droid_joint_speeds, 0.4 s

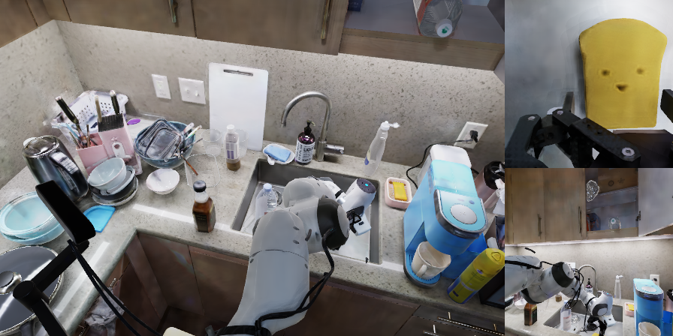R joints 12 86 -31 -62 58 132 53, 686 -82 -142, -1 13 -99, 100 5 0, 87. Camera -107 -10 977, 67 23 -70, 33 -95 0

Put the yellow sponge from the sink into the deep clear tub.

[0.00, 0.01, 0.00, 0.02, 0.00, 0.00, 0.01, 0.49]
